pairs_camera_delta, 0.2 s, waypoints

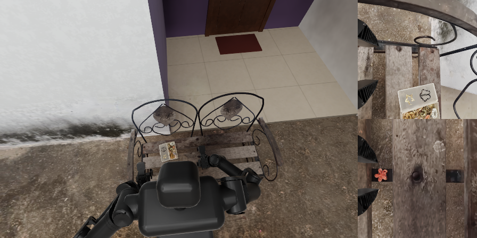R 190 380 1422, 1 35 94, 99 -10 3, 39. L -237 379 1243, -7 -9 99, 99 -9 6, 52. Camera 1477, -2 -45 -89

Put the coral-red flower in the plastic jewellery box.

R: position x=-2 y=+7 z=+17 rotation rx=-0.1 ry=+0.0 rz=+0.0 grip=+1 | L: grip=+1
